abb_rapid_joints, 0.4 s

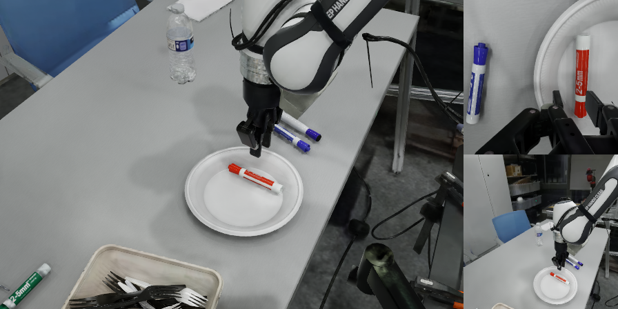R joints -10 23 6 -126 -2 149 6, 553 -32 78, -1 3 -100, 15 99 3, 32. Camera 309 618 732, 30 -65 -70, -91 -42 0
MoveAbsJ [-10.2,23.4,6.1,-126.2,-2.2,149.4,6.4], vmax, fine, tool0;
g_MoveTo 32.0;

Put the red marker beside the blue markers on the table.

MoveAbsJ [-5.9,30.2,4.5,-125.1,-5.6,155.3,9.8], vmax, fine, tool0;
g_MoveTo 32.2;
